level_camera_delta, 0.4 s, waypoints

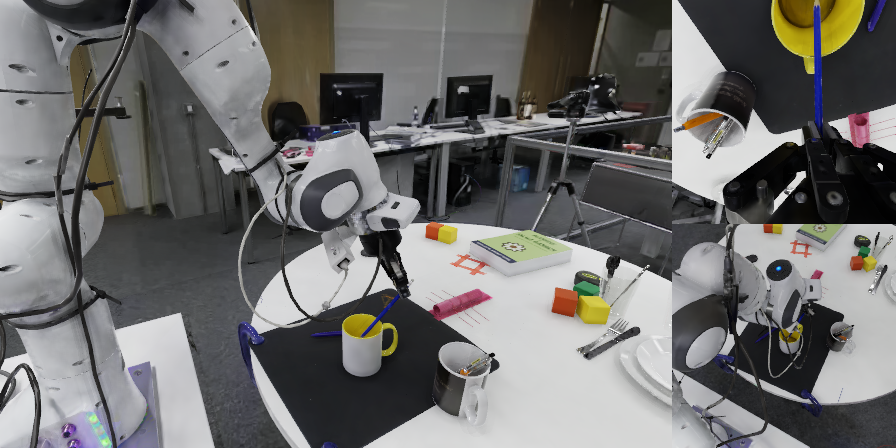R 129 411 667, 38 92 7, -16 -1 99, 7. Camera 577, -1 37 93, 100 1 0

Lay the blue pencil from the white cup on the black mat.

R517433501498498501493
